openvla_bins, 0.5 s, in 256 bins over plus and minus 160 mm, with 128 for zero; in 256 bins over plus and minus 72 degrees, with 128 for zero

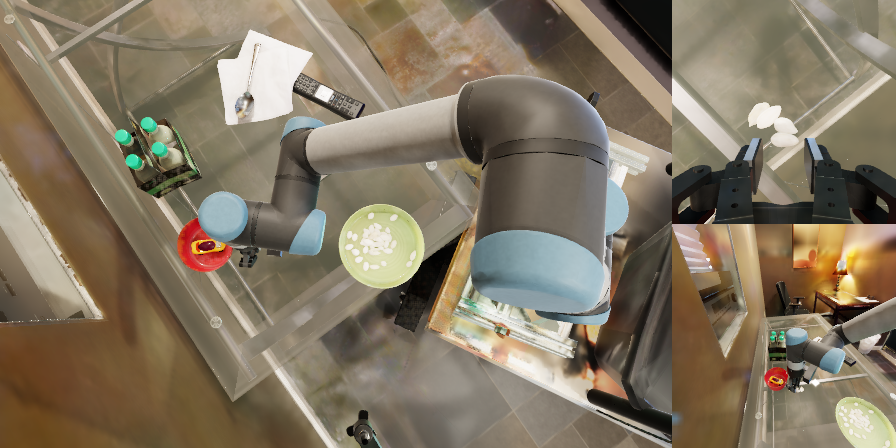R -176 34 960, 0 16 99, -7 98 -16, 30. Camera 975, 0 -17 -99

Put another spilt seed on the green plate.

128 128 128 128 128 128 54
